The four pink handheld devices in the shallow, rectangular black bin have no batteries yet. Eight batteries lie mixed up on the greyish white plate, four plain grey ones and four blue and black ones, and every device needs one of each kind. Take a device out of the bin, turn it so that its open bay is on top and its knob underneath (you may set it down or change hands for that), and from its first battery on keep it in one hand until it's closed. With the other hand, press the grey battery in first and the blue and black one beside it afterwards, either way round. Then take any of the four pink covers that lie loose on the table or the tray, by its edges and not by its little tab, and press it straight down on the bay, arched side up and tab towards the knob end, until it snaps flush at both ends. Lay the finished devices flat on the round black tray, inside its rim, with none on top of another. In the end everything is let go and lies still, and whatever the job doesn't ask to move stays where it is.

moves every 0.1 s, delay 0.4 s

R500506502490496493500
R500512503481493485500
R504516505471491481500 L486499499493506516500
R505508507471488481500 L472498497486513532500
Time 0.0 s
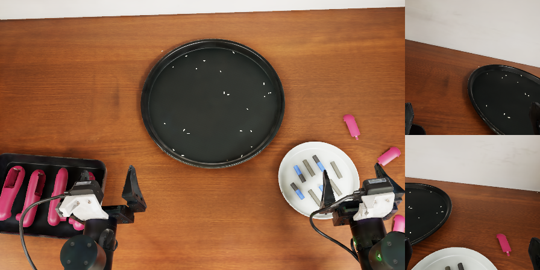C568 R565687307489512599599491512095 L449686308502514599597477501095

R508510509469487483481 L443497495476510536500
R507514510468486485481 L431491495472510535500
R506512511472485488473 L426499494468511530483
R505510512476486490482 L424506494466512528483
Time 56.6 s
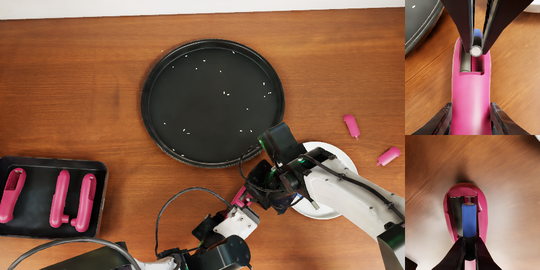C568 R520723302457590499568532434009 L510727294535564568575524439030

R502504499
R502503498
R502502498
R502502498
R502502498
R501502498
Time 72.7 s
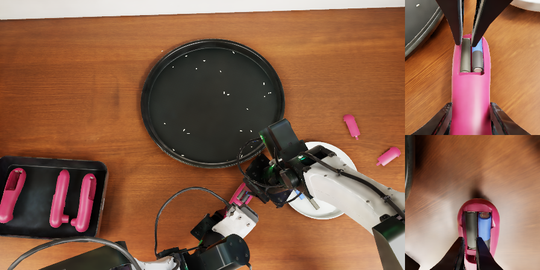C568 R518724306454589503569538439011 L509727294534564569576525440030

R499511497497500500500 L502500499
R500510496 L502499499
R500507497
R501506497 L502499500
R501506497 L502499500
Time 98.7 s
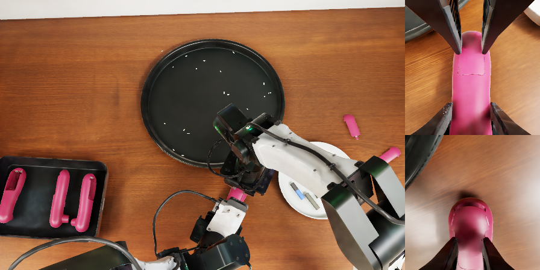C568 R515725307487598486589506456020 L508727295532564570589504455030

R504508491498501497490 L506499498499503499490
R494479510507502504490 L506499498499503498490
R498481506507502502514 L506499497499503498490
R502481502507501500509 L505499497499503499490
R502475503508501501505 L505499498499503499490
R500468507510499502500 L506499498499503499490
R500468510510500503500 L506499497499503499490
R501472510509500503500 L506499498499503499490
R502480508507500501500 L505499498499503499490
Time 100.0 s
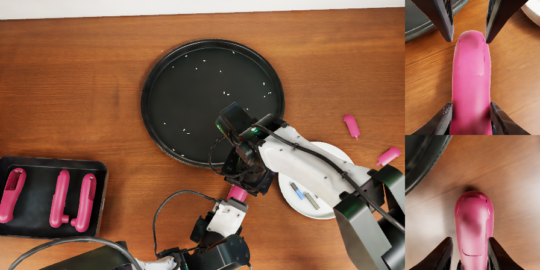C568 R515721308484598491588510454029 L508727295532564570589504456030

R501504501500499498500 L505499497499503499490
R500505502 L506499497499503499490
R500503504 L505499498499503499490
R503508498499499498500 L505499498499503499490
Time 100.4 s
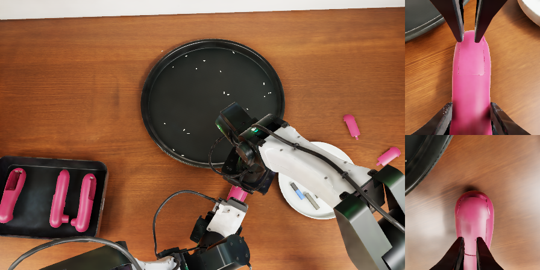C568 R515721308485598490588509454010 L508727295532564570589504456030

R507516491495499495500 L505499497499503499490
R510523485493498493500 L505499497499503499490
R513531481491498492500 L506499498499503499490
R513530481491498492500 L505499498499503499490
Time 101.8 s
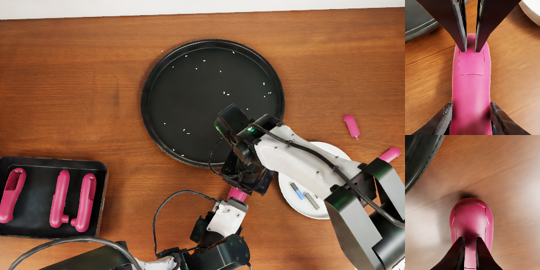C568 R515724308486598488588507454010 L508727295532564570589504455030

R499470510503501503500 L505499498499503499490
R500468507502500501500 L505499497499502499490
R499475507503499501500 L505499498499502499490
R497481508504499502500 L505499498499503499490
R496483509505499503500 L506499498499503498490
R496483509505499503500 L505499497499503499490
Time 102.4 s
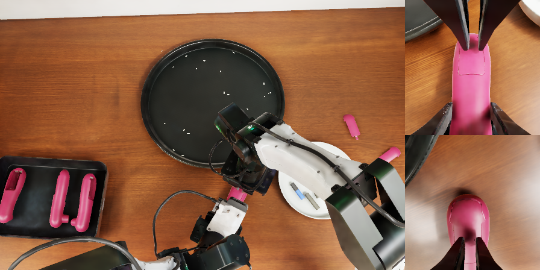C568 R516722306488598485588503453010 L508727295532564570589504455030

R496483510505499502500 L505499498499503499490
R497483510505499502500 L505499498499503499490
R521479508514478503500 L505499498499503499490
R544474507523457504500 L505499498499503499490
R566474502529445502500 L507479498499502498490
R574478501532441499500 L509459499499502497490
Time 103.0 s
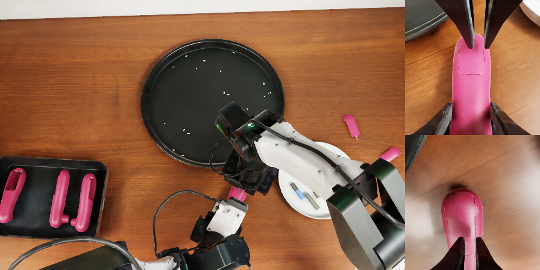C568 R516722306489598483588502453010 L508727295532564570589504455030

R574488499531443495500 L509463500501502495490
R573494498531447492500 L513470506504500491490
R564499498527456490508 L512477509506498492490
R555502498524464489508 L511477510506497493490
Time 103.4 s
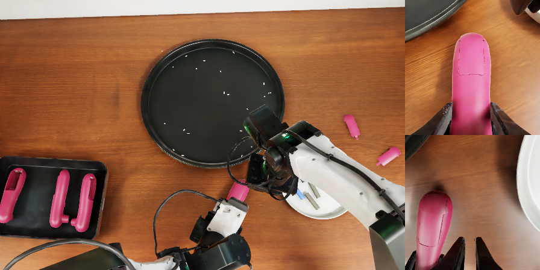C568 R532716306484599502598516492010 L506726292530570565588507453031

R538510501515473490508 L510477511507497493490
R526516501507480492505 L510476512507497493490
R512517501501486495500 L510460522507499493490
R505518500498491497500 L510444533507502492490
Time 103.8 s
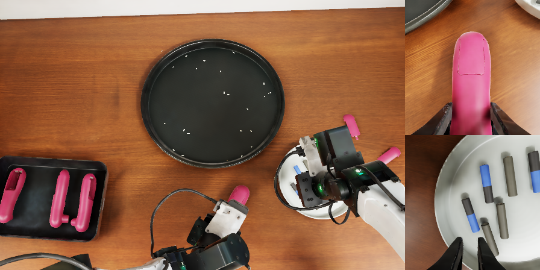C568 R555716307484595526594507533017 L507725291533571562587504450031

R501511498498494498500 L497447554507500493490
R500505498499496499500 L483461568506498496490
R500501498 L469478576504496499490
R500500498 L467483580504496499490
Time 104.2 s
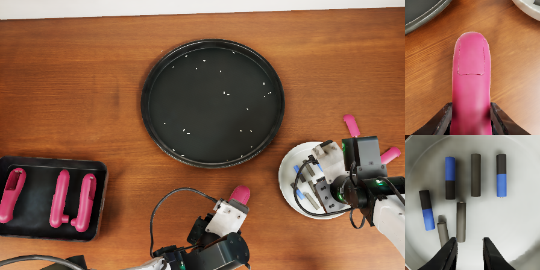C568 R561722308486595528589500546022 L507720293534571562586502450031

L467484583505497499490
L467484584506497499490
L465486585507497499490
L463488586507496499490
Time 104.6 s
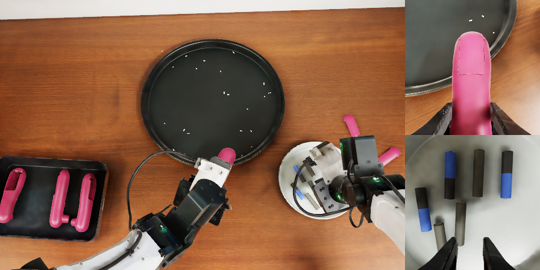C568 R561723308486595527588500548022 L496714316530570565591499460031

L464493578507495500490
L467497572507495500490
L475506555506496500490
L480512543505497501490
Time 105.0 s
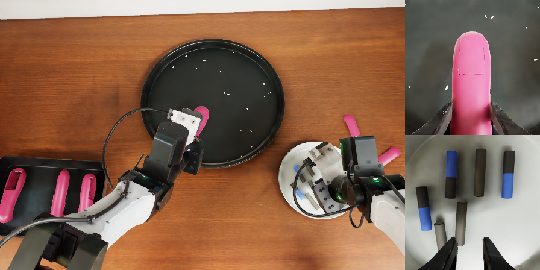C568 R561723308486595526587500549022 L483715342524570568595498468030

L487514524504498501490
L491512514504499501490
L494497512506499501490
L495489512506499501490
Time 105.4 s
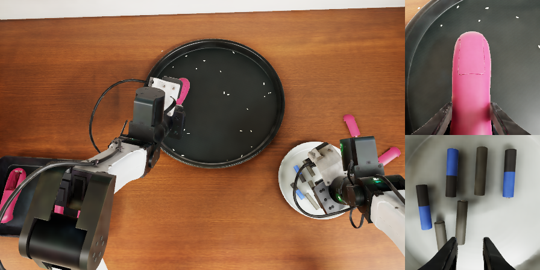C568 R561723308486595526587500549022 L474721359521569570596497474030

L494489510505499501490
L494489510505499501490
L494489510505499501490
L494489510505498502490
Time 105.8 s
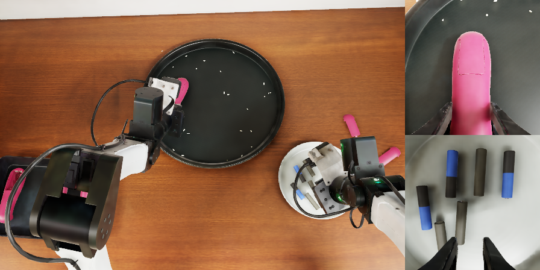C568 R561723308486595527587499549022 L474725361521568570596497473030

L493499506503498502490
L492511502501498502490
L493515501
L493517499498498502490
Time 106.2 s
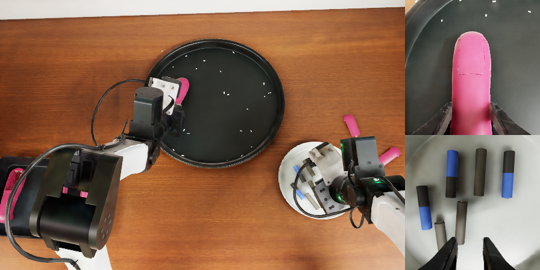C568 R561723308486595527587499549022 L474725361522567571596497473030

L494510500500498502490
L494508501
L494506501
L494503501500498502490
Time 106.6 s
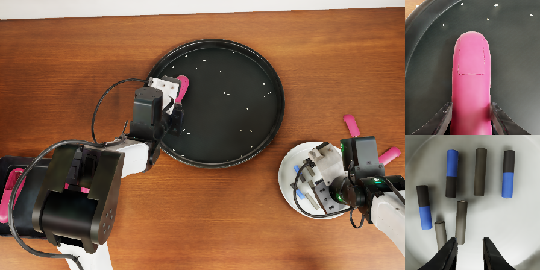C568 R561723308486595527587499549022 L474725363522565572596498473030

L494503501500498502525
L494503501500498502525
L494503501500498502516
L494504501
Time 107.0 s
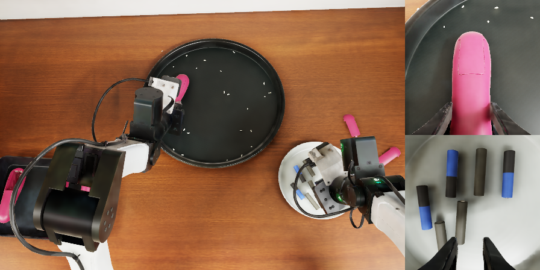C568 R561723308486595527587499549022 L474725363522565573596498473030

L494504501
L494504501
L495504500
L496503500
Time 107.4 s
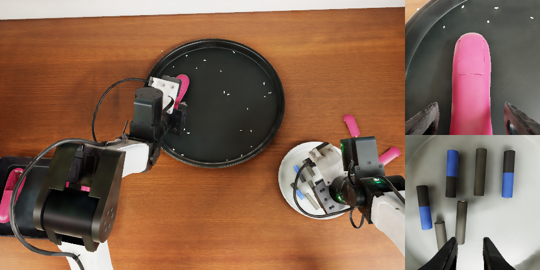C568 R561723308486595527587499549022 L474725363522564573596498473054

L497501500
hold
hold
hold
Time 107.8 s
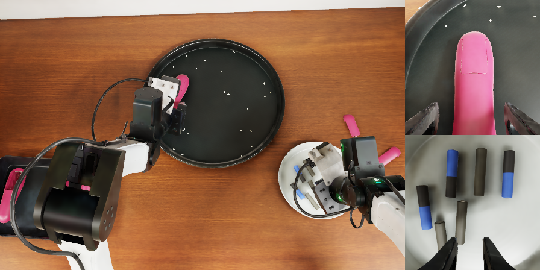C568 R561723308486595527587499549022 L474726363521565573596499474054

hold
L501483505502500499500
L502465511505500499500
L504445508507502498500
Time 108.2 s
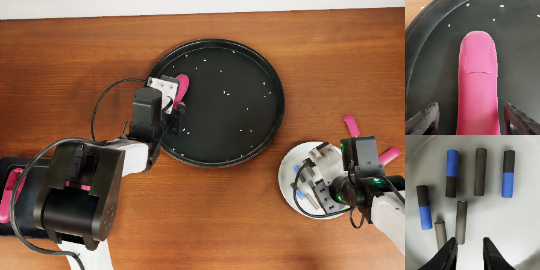C568 R561723308486595527587499549022 L473726363520565573597499474054

L505422507510503498500
L488434489507502498500
L470457472502501499500
L451476457
L446485449497501500500
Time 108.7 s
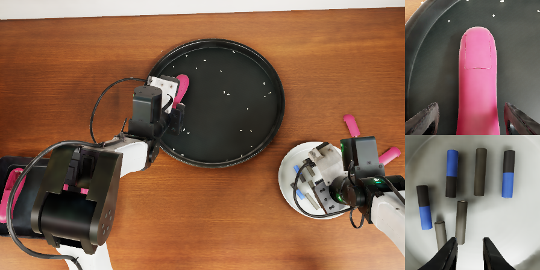C568 R561723308486595527587499549022 L473721362520567571596500474054

L446480451499502500500
L448477453501503500500
L448482454502504500500
L448487453501505501500
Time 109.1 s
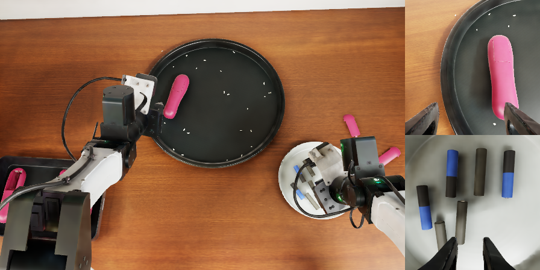C568 R561723308486595527587499549022 L456711351515569571598500479054

L446483458503505503495
L443476464505505505495
L442484463504504505495
L440491462502504504500
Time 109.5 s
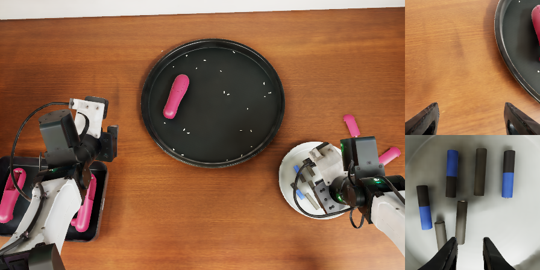C568 R561723308486595527587499549022 L432708335510572569599500486054

L439494462502503504500
L438498462501502503500
L444502464501502502500
L449503468502501502500
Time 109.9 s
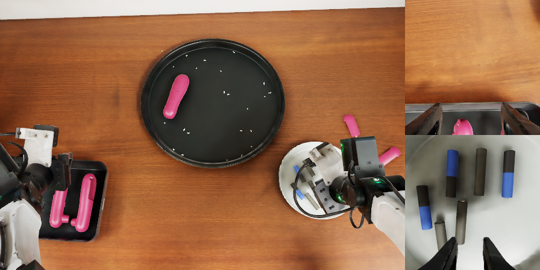C568 R561723308486595527587499549022 L409708318504575566600500494048

L463506475502501500494
L474507480502501499494
L485505490504502499500
L491503498505503501500
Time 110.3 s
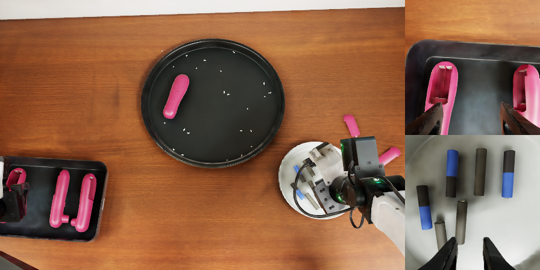C568 R561723308486595527587499549022 L388712303501579561600498501048

L496498505505503501500
L498494507505503501500
L500492507505502500500
L499491507505502500500
